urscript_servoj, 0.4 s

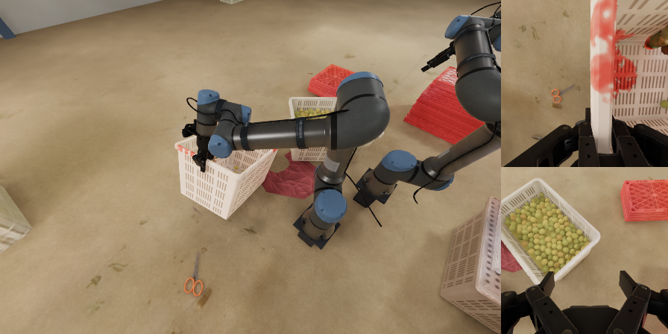R joints -158 -80 -92 -87 119 -67, 264 -588 601, 49 15 -86, 26 -96 -2, 88. L joints -58 -95 -102 -66 111 17, 405 572 407, -18 31 -93, 45 -82 -36, 20. Camera -135 668 1096, 51 -31 -80, -52 -86 0
servoj([-2.7514, -1.3954, -1.6041, -1.5224, 2.0800, -1.1715]) # right
rq_move(0) # right
servoj([-1.0102, -1.6652, -1.7820, -1.1572, 1.9298, 0.2964]) # left
rq_move(198) # left

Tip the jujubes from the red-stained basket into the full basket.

servoj([-1.1315, -1.6340, -1.6955, -1.2527, 2.1864, 0.2113]) # left
rq_move(254) # left
